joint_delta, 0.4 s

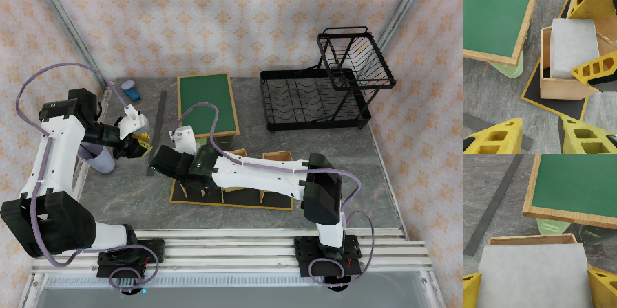R joints 71 112 97 -43 39 44, 248 119 190, 72 19 -66, 27 -96 1, 78. L joints 13 80 75 -78 45 80, 264 233 229, 20 -68 -71, -95 -31 2, 30. Camera -131 -2 854, 49 -1 -87, -2 -100 0

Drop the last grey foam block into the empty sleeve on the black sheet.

R500500500500500500518 L500500500500500500501
